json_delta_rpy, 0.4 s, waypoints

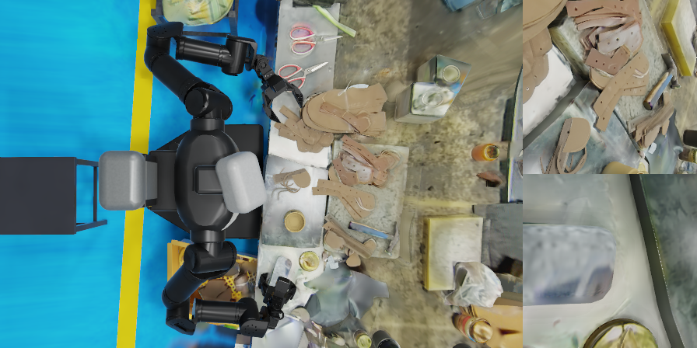R 232 -390 19, 15 40 -91, 94 -34 1, 92. L 277 241 190, 49 -70 -53, -82 -57 0, 92. Camera 158 -13 2000, 0 2 -100, 100 -1 0

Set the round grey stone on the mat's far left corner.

{"right": {"position": {"x": 1.4, "y": -1.4, "z": 44.9}, "rotation": {"roll": -0.5, "pitch": -0.1, "yaw": 0.1}}, "left": {"position": {"x": 0.1, "y": 0.1, "z": -0.1}}}
